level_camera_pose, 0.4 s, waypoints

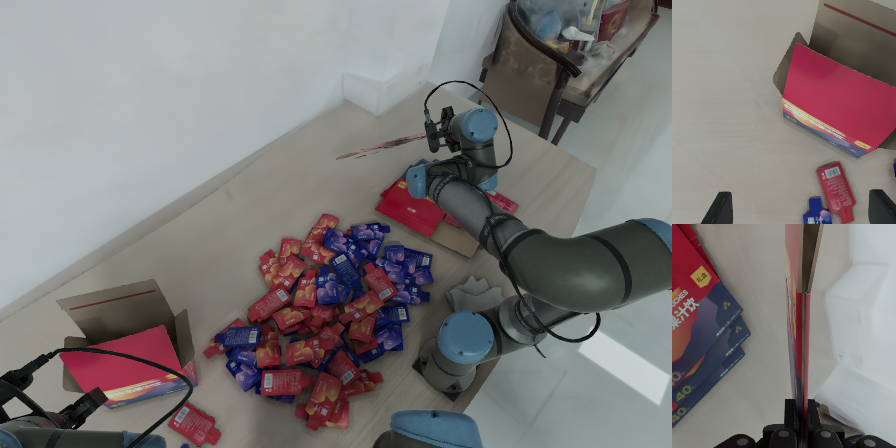R 327 745 955, -2 64 76, -27 -74 62, 7. L -428 676 131, -36 87 33, 68 0 73, 88. Camera 1097, 0 78 62, 100 0 0
R582686489498564576473426562007 L393669283464587533568500573088

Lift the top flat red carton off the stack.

R572659462512567573446442561000
